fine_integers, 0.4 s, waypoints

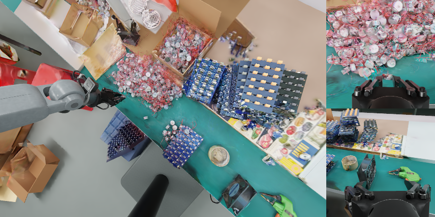R 290 -322 212, 77 23 -59, 28 -96 -2, 89. L 426 467 65, 24 -1 -97, -7 -100 0, 24. Camera 559 113 719, -7 22 -97, 63 -75 -21
28982,-32226,21155,-26593,-3673,-13411,8940,42640,46672,6506,31120,-1074,3816,2373

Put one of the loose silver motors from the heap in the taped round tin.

28982,-32226,21155,-26593,-3673,-13411,8940,43926,39879,10480,31128,-1124,3810,1214
